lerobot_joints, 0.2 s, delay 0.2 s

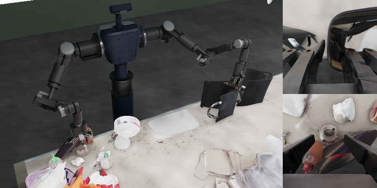R joints -49 55 80 -83 40 129 5, 479 -487 80, -16 1 -99, 0 -100 -1, 74. L joints -142 -59 97 -72 -39 121 -3, 549 647 191, 4 -13 -99, 4 -99 13, 26. Camera 1723 -726 1282, -73 38 -56, 46 89 0
{"right_j1.pos": -48.8, "right_j2.pos": 54.7, "right_j3.pos": 79.8, "right_j4.pos": -83.0, "right_j5.pos": 40.0, "right_j6.pos": 129.0, "right_j7.pos": 5.4, "right_grip.pos": 99, "left_j1.pos": -142.3, "left_j2.pos": -58.7, "left_j3.pos": 97.0, "left_j4.pos": -72.1, "left_j5.pos": -38.7, "left_j6.pos": 120.9, "left_j7.pos": -2.9, "left_grip.pos": 34}

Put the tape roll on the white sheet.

{"right_j1.pos": -53.2, "right_j2.pos": 54.7, "right_j3.pos": 79.7, "right_j4.pos": -83.7, "right_j5.pos": 39.5, "right_j6.pos": 125.2, "right_j7.pos": 5.8, "right_grip.pos": 99, "left_j1.pos": -148.2, "left_j2.pos": -58.0, "left_j3.pos": 98.1, "left_j4.pos": -70.0, "left_j5.pos": -39.4, "left_j6.pos": 124.3, "left_j7.pos": -2.8, "left_grip.pos": 37}
